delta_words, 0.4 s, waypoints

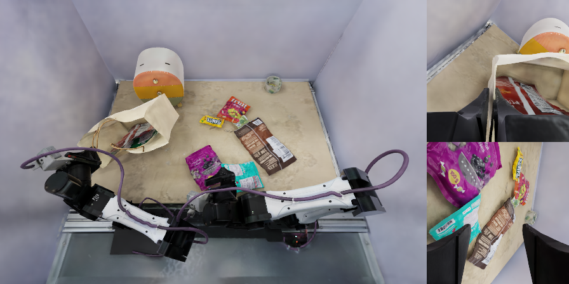R 31 682 224, -40 54 74, -2 -81 58, 66. L -428 620 307, -37 9 92, 78 -51 36, 5. Camera 857, 0 88 48, 100 0 0

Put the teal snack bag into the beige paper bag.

R right 67 down 71 near 34 tipaway 11 cw 16 tipright 9 open 1 L right 0 close 5
